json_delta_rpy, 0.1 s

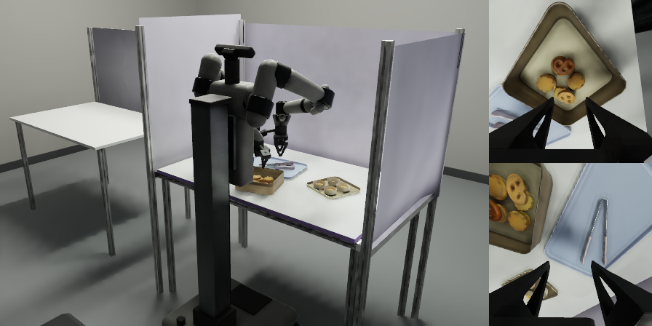R 418 29 115, -1 0 -100, 79 61 -1, 70. L 234 27 90, 0 0 -100, -86 51 0, 53. Base. Camera -1313 -1148 819, 73 59 -34, 63 -78 0

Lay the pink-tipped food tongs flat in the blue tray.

{"right": {"position": {"x": 0.6, "y": -1.2, "z": 0.2}, "grip": 0.78}, "left": {"grip": 0.60}}
